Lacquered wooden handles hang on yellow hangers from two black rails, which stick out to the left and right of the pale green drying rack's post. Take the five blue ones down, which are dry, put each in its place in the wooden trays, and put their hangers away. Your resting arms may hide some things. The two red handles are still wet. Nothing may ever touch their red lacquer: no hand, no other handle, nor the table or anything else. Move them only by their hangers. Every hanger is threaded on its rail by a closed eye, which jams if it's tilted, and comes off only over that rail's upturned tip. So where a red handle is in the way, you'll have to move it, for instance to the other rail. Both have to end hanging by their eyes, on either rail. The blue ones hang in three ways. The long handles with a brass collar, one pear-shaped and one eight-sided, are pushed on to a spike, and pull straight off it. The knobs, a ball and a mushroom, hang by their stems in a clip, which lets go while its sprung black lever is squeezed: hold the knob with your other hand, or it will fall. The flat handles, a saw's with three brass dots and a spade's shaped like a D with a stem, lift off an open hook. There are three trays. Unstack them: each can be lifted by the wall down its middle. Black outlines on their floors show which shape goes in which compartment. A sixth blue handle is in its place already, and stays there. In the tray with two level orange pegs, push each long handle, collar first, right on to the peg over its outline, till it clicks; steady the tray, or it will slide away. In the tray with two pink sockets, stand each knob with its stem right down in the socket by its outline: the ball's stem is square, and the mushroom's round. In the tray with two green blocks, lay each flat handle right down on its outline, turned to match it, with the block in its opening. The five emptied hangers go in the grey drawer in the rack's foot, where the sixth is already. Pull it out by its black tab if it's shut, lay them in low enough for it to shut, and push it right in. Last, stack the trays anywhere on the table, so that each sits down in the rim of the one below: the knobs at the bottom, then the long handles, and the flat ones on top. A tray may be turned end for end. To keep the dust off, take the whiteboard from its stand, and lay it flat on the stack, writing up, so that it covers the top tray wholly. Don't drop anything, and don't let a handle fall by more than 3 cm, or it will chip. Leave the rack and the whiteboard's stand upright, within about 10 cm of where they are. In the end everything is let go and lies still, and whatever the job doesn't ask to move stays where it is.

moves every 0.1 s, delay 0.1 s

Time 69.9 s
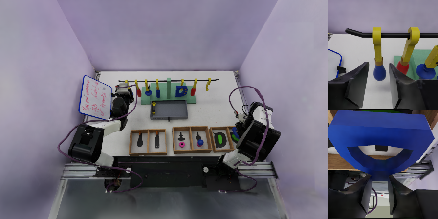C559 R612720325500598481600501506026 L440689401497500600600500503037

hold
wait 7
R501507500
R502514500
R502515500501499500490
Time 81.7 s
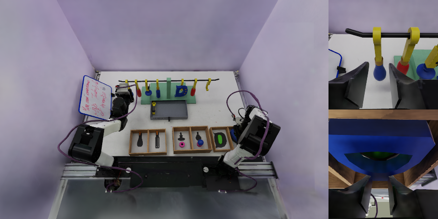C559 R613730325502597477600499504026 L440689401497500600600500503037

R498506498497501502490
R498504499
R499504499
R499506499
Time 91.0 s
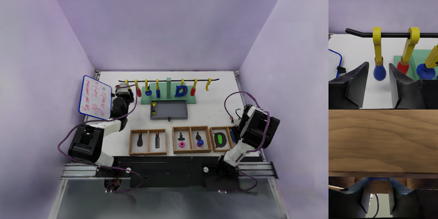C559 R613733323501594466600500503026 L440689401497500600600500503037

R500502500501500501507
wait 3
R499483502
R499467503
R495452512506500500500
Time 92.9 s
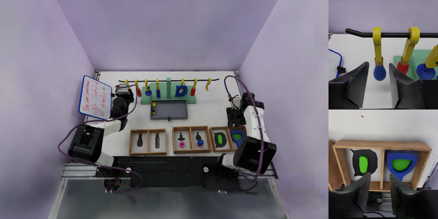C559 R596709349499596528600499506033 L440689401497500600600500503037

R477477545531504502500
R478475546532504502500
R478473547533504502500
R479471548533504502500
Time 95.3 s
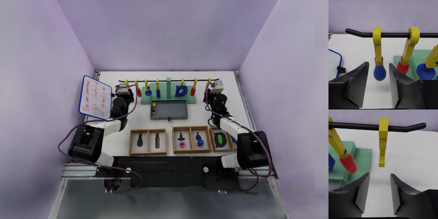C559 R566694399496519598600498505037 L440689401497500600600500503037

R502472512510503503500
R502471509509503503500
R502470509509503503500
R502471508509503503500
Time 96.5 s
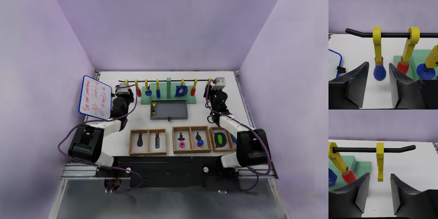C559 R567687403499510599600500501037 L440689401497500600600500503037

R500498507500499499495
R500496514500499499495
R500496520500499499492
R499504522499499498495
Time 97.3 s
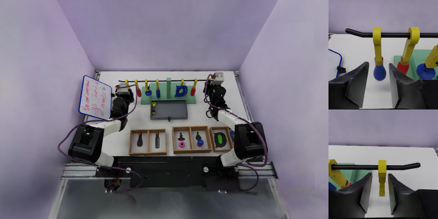C559 R566685411499509600600501501028 L440689401497500600600500503037

R502506503
R502506503
R502506502
R502506502
R502506502499499498472
R501504501499499499472
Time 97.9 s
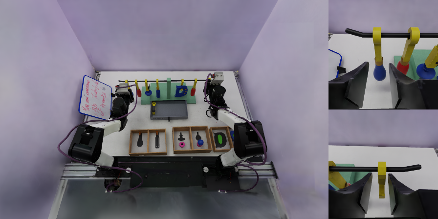C559 R566685411499509600600500501028 L440689401497500600600500503037

R500502501500499499482
R499502500499499500489
R499502500499499500489
R499502500499500500489
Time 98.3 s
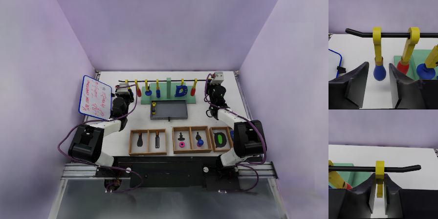C559 R566686412498509600600499502012 L440689401497500600600500503037

R506502500502500497490
R513501500504500494490
R519500500507500492505
R524500499509501491500
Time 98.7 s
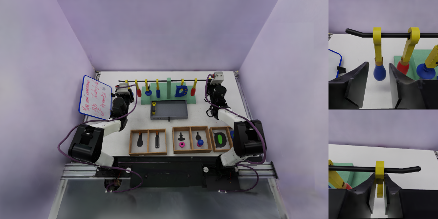C559 R567686412496508600600497504012 L440689401497500600600500503037

R527499498508502490500
R525499498506502489500
R522497497503502490500
R519496496502501491500
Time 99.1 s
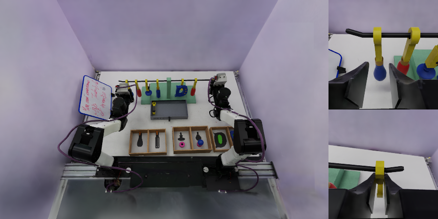C559 R574685413497502600599488503012 L440689401497500600600500503037

R520494496502502493500
R519493496502501495500
R522492496502502495500
R526490496501503495500
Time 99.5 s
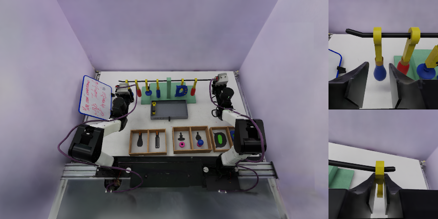C559 R577685413495501600598482506012 L440689401497500600600500503037

R525490496501504496500
R520492496500503497490
R513493496
R509492496
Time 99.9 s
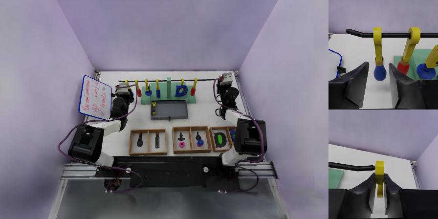C559 R585684413498500600597478502012 L440689401497500600600500503037

R508490497
R507488496
R507488496
R504489496
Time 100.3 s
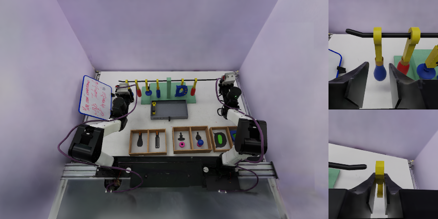C559 R588683413499501600597477502012 L440689401497500600600500503037

R502490496
R500491496
R499491496
R500491496
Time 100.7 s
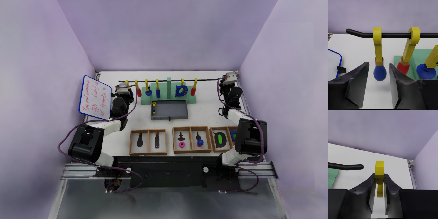C559 R589683413498501600597477502012 L440689401497500600600500503037

R500491496
R500491497
R500494498
hold
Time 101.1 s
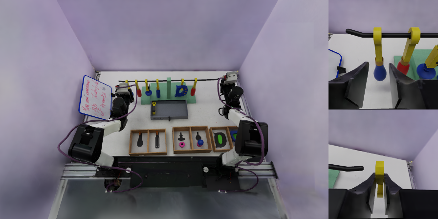C559 R588680412498500600597477502012 L440689401497500600600500503037

R500503500
R500503500
R500502500
hold
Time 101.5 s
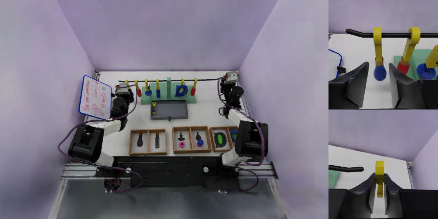C559 R588680412498500600597477502012 L440689401497500600600500503037

hold
R501501485498500503490
R503501470496499507490
R503501468496499507490
R491510467491495503490
R477523473485490497490
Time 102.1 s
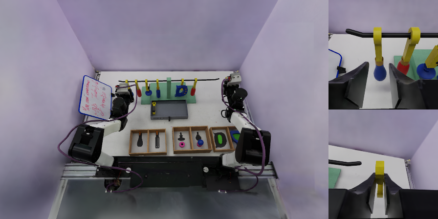C559 R590676406499499600598479501012 L440689401497500600600500503037

R465540478478486492490
R461546481476485487490
R458546484475483484490
R459543486476483482490
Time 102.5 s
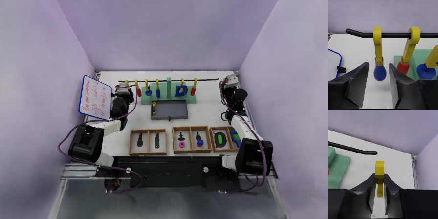C559 R583680400489513599596474514012 L440689401497500600600500503037

R462534487478484481490
R463529487481484481490
R464529487481484481490
R467532486480485480490
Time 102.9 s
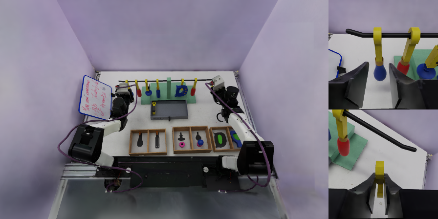C559 R570687396476533591586464536012 L440689401497500600600500503037

R469534487479486479490
R470537486478486479490
R471538485478486479490
R472537484478486479490
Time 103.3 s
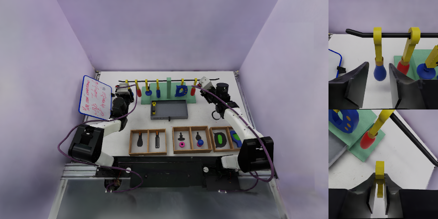C559 R559692394469551580572457555012 L440689401497500600600500503037

R472536483479486478490
R471535483479486478490
R472535482479486478490
R473534482479486478490
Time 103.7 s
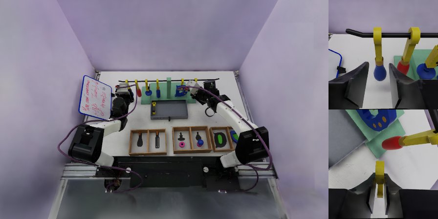C559 R548698391468569566554456572012 L440689401497500600600500503037

R475533481479486478490
R476533480479486478490
R476533479479486478490
R476533479479485477490
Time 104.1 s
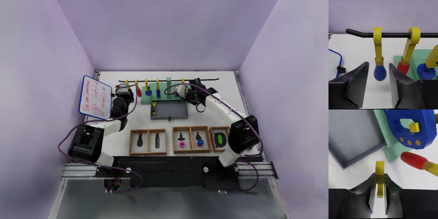C559 R537704388473583549535461585012 L440689401497500600600500503037

R477532478479485477490
R478531477479485477490
R479533476479485476490
R480535476479485476490
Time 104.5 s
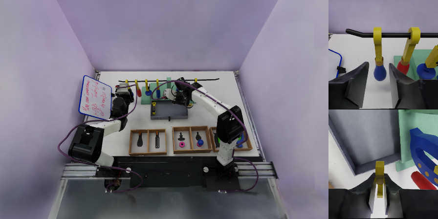C559 R526710386481593532516470594012 L440689401497500600600500503037

R489544480482488479490
R499551483485491483490
R509544486489495487490
R511539490493497491490
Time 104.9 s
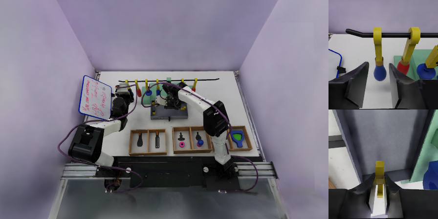C559 R518720383492598518501482598012 L440689401497500600600500503037

R510539491495498493490
R509535492496499494490
R507527494497499494490
R506520495497499495490
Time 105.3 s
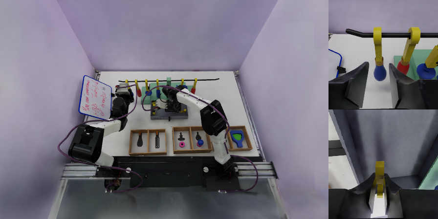C559 R519726382494599516499484599012 L440689401497500600600500503037

R507516494497499495490
R508516493496499495514
R508516492496499495513
R507515492496499495512
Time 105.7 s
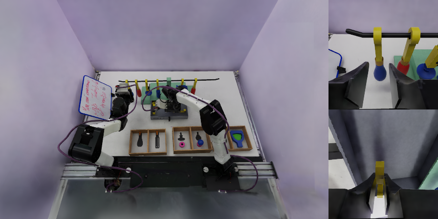C559 R519727383494598516499483599012 L440689401497500600600500503037

R506511493497499496500
R504509493497500497500
R503508493496500498500
R503508492496500498500
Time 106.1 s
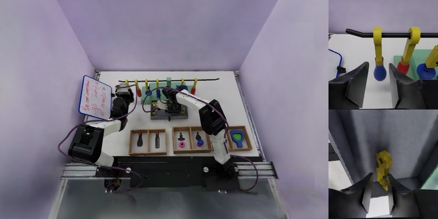C559 R520729383497598517498483598024 L440689401497500600600500503037

R504491490496500498500
R503475488496500499500
R498458488499501508500
R492446489502503516500
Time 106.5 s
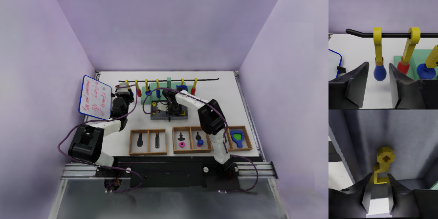C559 R523730380501599511496489599024 L440689401497500600600500503037

R485445492506504525506
R483447492508505530506
R483455494509505533508
R480463496508505534500
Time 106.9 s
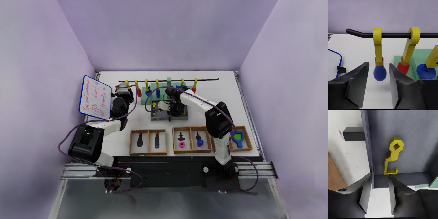C559 R522723374488599509500491600030 L440689401497500600600500503037

R475464501510505535506
R472461504511505536500
R471458505512505537506
R471456506513505538500
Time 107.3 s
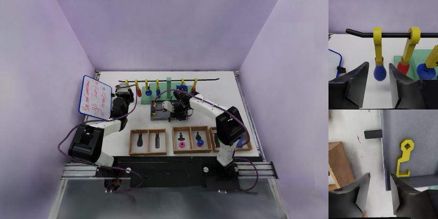C559 R522721367466594510508492599036 L440689401497500600600500503037

R471455506513505538506
R470453507513504538500
R472455511513503531500
R476457516512501523500
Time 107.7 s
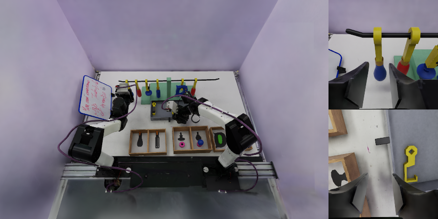C559 R519720363447584514515493599042 L440689401497500600600500503037

R479460518511500517500
R484465517510500513500
R487467516510501511500
R488468515510501510500
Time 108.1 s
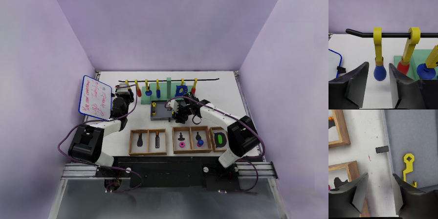C559 R516717364437576516517493598042 L440689401497500600600500503037

R490470514509500509500
R492475510507500507500
R495484508505500504500
R497492505
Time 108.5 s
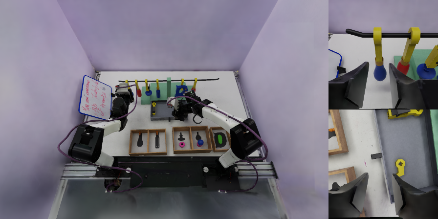C559 R514710366432570522518488598042 L440689401497500600600500503037

R499497503
hold
hold
hold
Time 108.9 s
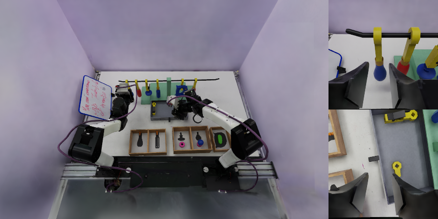C559 R513709368431569523519486597042 L440689401497500600600500503037

R501502499
R501503499
R501503499
R501503499
R501502499
R501502499
R501502499
R498499495500501506500
R496495490500502514500
R493492486501502521507
R491487485502502526507
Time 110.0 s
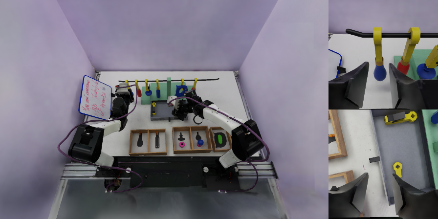C559 R513709366428566524520487597043 L440689401497500600600500503037

R487481489503502529509
R485479490504502531500
R485478490504502531506
R486477490504502532500
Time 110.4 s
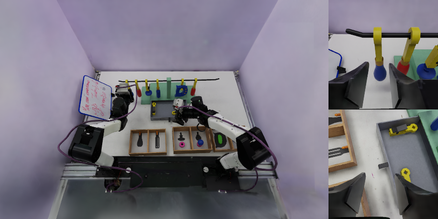C559 R511708361416547527527492596053 L440689401497500600600500503037

R486474491505502532506
R487472491506502532500
R489470491506502531506
R489471491506502529500
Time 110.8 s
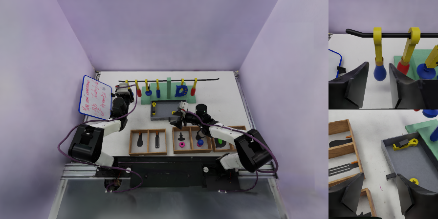C559 R508705358408524531532498595059 L440689401497500600600500503037

R492477493505501521500
R494482495504500514500
R497485498504500509500
R499493498502500505500
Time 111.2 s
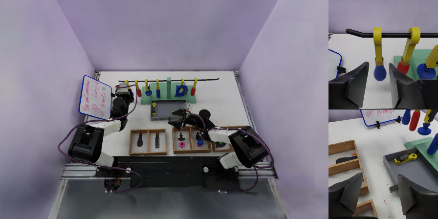C559 R506699357406505533533501594062 L440689401497500600600500503037

R500500497
R500505497
R501506497
R500506497
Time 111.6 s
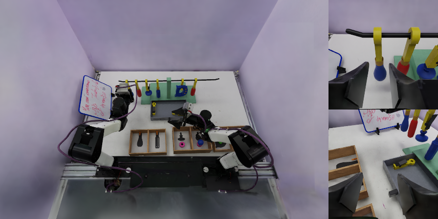C559 R506697356406501533533500594062 L440689401497500600600500503037

R500503498
hold
hold
hold
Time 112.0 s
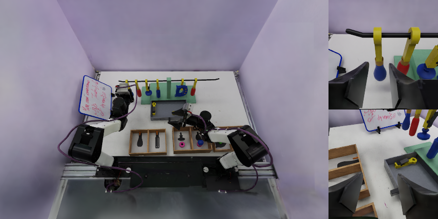C559 R506698356406501533533501594062 L440689401497500600600500503037

hold
L499499507500499501495
L499497515500499501495
L499497521500499501492
L499495524501499500495
L497497521
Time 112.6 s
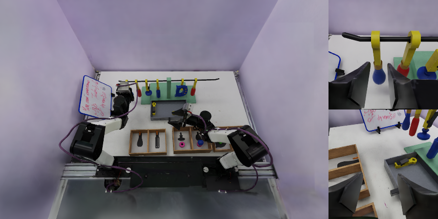C559 R506698356406501533533501594062 L441688404497500600600500503030

L497499519
L498498513
L498497509
L498495505
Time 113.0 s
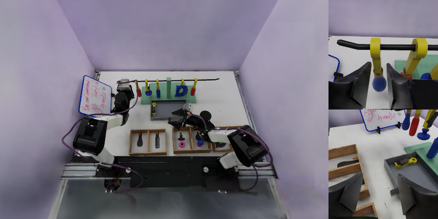C559 R506698356406501533533501594062 L441689408496501600600501504028

L498495505
L499495505
L499495505
L499495504501500500473
L500497502500500500473
L500499501500500501483
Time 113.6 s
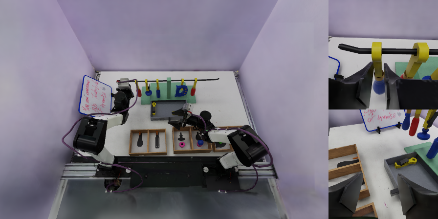C559 R506698356406501533533501594062 L440688409496500600600500504015

L501500500500500501489
L500500500500500501489
L500500500500500501489
L494499500500500504490
L488499499500500507490
L483498499499501510505
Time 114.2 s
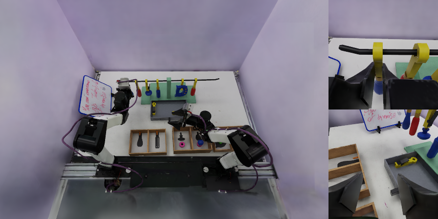C559 R506698356406502533533501594062 L440688410496499600600502504012

L478498498499500511500
L475498497499499512500
L472497496499497511500
L470495496500495509500
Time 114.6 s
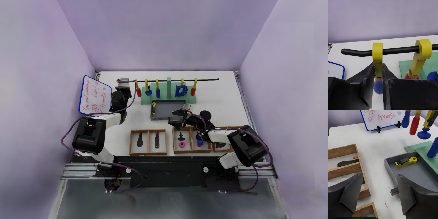C559 R506698356406502533533501594062 L438688410502500600599511498012

L470494495500494508500
L472492495500495506500
L473490495501496505500
L474489495501497505500
